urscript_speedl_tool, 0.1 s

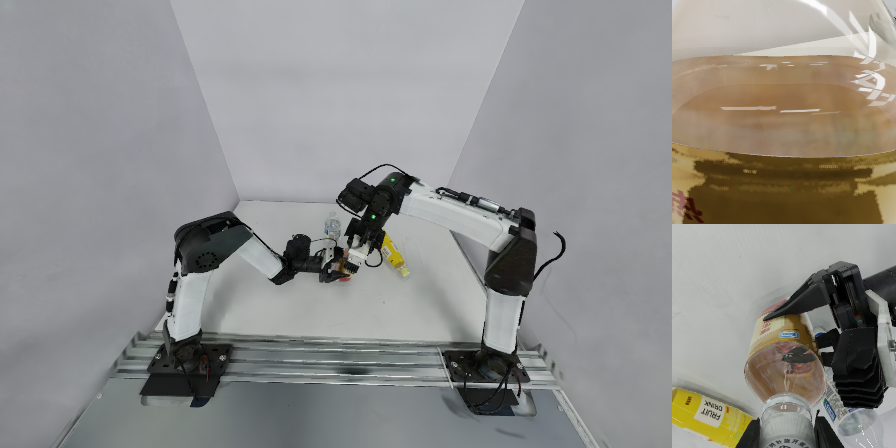R 69 463 416, -20 96 20, -91 -25 32, 28. L 43 588 443, 96 25 10, 5 21 -98, 54. Camera 676, 1 66 75, 100 -1 0

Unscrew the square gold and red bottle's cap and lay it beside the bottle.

speedl(in_tool([0.003, -0.004, -0.146, 0.00, -0.22, 0.05]), a=5) # right
rq_move(255) # right
speedl(in_tool([0.005, -0.002, -0.003, 0.00, 0.00, 0.00]), a=5) # left
rq_move(223) # left
